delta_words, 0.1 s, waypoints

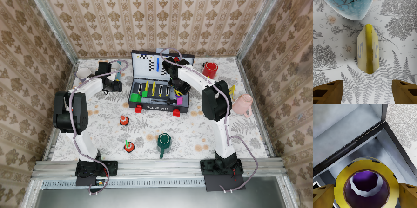R 129 822 588, 21 94 26, 76 0 -65, 65. L -254 825 599, 5 87 49, 100 -1 -7, 50. Camera 901, -1 86 51, 100 1 0

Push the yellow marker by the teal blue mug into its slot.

R right 0 tipaway 0 close 10 L right 2 down 10 away 23 tipaway 2 ccw 1 close 1
